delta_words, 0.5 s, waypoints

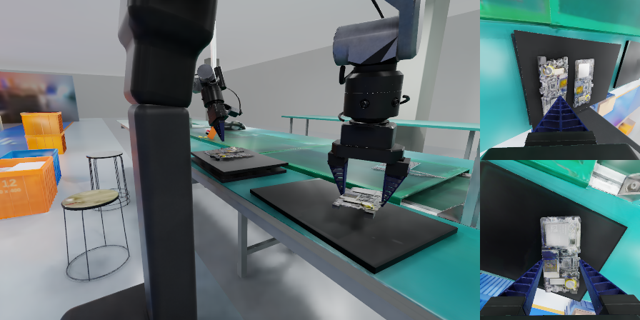R 247 178 449, 10 99 13, 78 0 -63, 71. L -70 141 986, 29 90 -33, 44 -44 -78, 0. Camera 232, 0 23 97, 100 0 0

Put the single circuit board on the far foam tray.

R left 13 up 14 away 24 cw 1 close 41 L right 0 tipaway 0
